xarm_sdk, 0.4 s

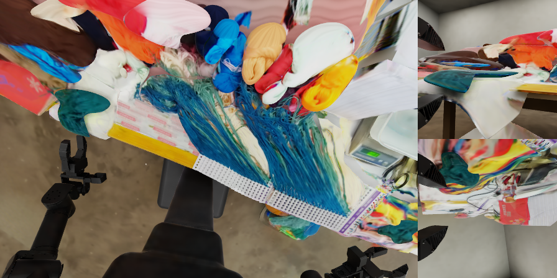R 29 -793 181, 45 -87 -17, -3 -21 98, 59. L 188 527 31, 100 7 3, 3 0 -100, 68. Camera 475 17 745, -24 -4 -97, 21 -98 -1
right.set_servo_cartesian([29.3, -792.9, 181.5, 100.1, -7.2, 26.2])
right.set_gripper_position(535)
left.set_servo_cartesian([188.2, 527.4, 31.2, -88.1, -0.1, -85.8])
left.set_gripper_position(614)

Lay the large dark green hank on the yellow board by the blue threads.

right.set_servo_cartesian([29.1, -792.8, 181.3, 100.2, -7.2, 26.2])
right.set_gripper_position(537)
left.set_servo_cartesian([208.6, 534.2, 20.7, -88.1, 0.0, -86.0])
left.set_gripper_position(439)
